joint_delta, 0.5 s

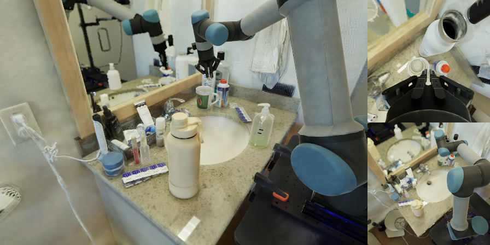R joints -209 -61 86 -124 -107 11, 634 -284 180, -3 -33 -94, -66 -71 26, 7. Camera 121 582 499, 53 -67 -51, -79 -62 0

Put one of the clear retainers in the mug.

R502536465508507477493
